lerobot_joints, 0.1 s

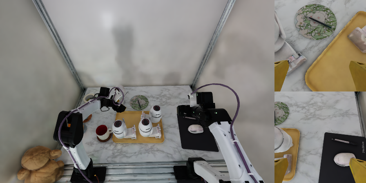R joints 2 59 67 -56 0 -1, 281 -302 258, 65 1 -76, 2 -100 1, 93. L joints -10 104 73 -23 30 29, 431 133 131, 40 -60 -69, -78 -63 8, 92. Camera -116 -2 841, 69 1 -72, -1 -100 -2
{"right_j1.pos": 1.6, "right_j2.pos": 59.2, "right_j3.pos": 66.7, "right_j4.pos": -56.5, "right_j5.pos": 0.0, "right_j6.pos": -0.9, "right_grip.pos": 100, "left_j1.pos": -9.9, "left_j2.pos": 104.1, "left_j3.pos": 73.3, "left_j4.pos": -22.7, "left_j5.pos": 29.9, "left_j6.pos": 28.8, "left_grip.pos": 99}

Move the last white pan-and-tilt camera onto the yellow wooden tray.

{"right_j1.pos": 1.6, "right_j2.pos": 59.2, "right_j3.pos": 66.7, "right_j4.pos": -56.5, "right_j5.pos": 0.0, "right_j6.pos": -0.9, "right_grip.pos": 100, "left_j1.pos": -9.1, "left_j2.pos": 99.9, "left_j3.pos": 63.3, "left_j4.pos": -9.9, "left_j5.pos": 18.2, "left_j6.pos": 17.1, "left_grip.pos": 100}
